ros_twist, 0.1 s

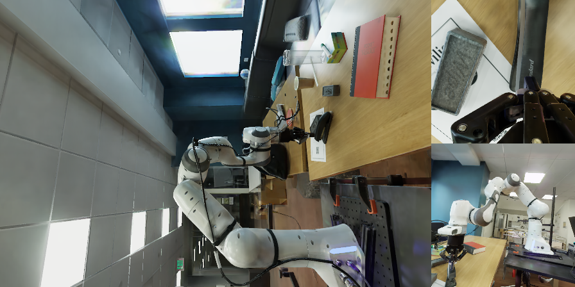R 445 402 73, 0 0 -100, -71 -70 0, 0. Camera 208 -823 499, 16 99 5, 0 5 -100

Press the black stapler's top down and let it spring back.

twist: {linear: {x: -0.009, y: 0.004, z: -0.045}, angular: {x: 0.00, y: 0.00, z: 0.00}}
gripper: {position: 0.000}
